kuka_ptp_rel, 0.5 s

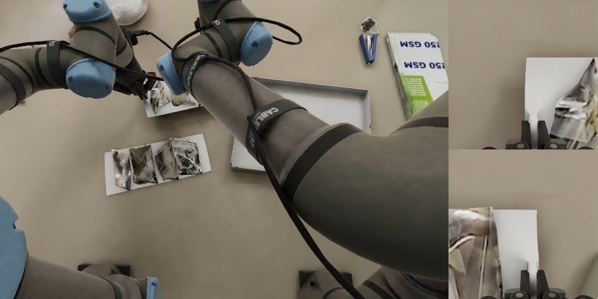R joints -53 -127 -82 -63 91 22, 634 8 63, 0 0 -100, 26 -97 0, 9. L joints -83 -112 -106 -55 91 -8, 571 246 61, -1 0 -100, 26 -97 0, 9. Camera 216 -28 695, 28 2 -96, 3 -100 -1

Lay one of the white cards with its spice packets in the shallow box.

R: PTP_REL {A1 -1.44, A2 3.03, A3 -2.65, A4 0.06, A5 0.01, A6 -0.17}
R: GRIP(0.0)
L: PTP_REL {A1 -2.27, A2 1.08, A3 1.25, A4 -2.04, A5 -0.13, A6 -1.18}
L: GRIP(0.0)
